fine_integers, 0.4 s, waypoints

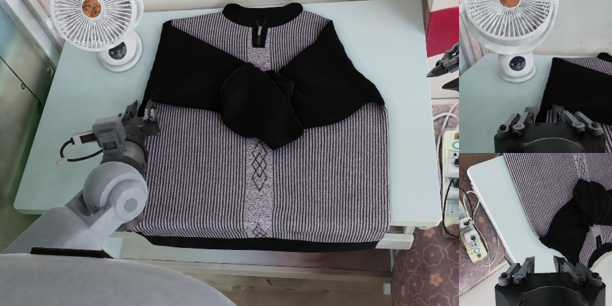R 514 -342 202, 36 42 -83, 30 79 54, 31. L 568 196 67, 88 16 -45, 18 -98 0, 30. Camera 15 -195 891, 46 21 -86, 11 -98 -18
51449,-34242,20214,5760,27015,7422,3124,56827,19642,6671,-25879,-2408,-15934,2959

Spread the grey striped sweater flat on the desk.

51448,-34247,20211,5757,27014,7431,3179,54363,19937,10883,-24777,-2650,-17034,3524
